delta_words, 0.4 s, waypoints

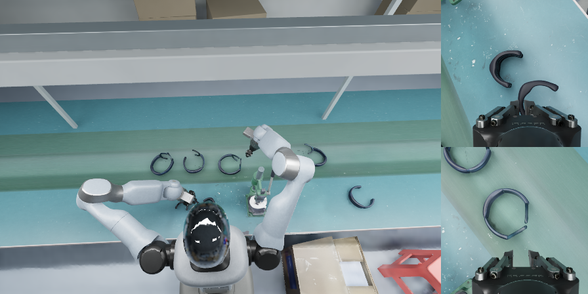R 171 1119 674, -13 98 18, 59 -6 81, 25. L -157 1285 430, 30 95 11, -43 24 -87, 10. Camera 1360, 0 84 55, 100 0 0

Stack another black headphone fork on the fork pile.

R right 0 tipaway 0 open 1 L right 9 up 1 near 1 tipnear 4 ccw 12 tipright 5 close 10
